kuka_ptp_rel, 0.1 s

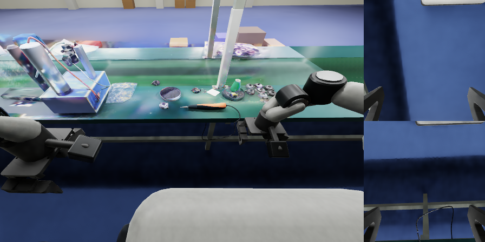R joints -24 82 -24 -140 -23 -47 -83, 351 -187 122, 0 -1 -100, 2 100 -1, 89. L joints -94 131 -95 -144 -8 4 -79, 206 327 216, -1 -1 -100, -100 1 1, 89. Torso joints 560. Base. Camera 64 60 528, 69 1 -72, 1 -100 -1

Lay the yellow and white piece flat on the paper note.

SET_base({forward 5.0, left 1.0, turn_left 0.00})
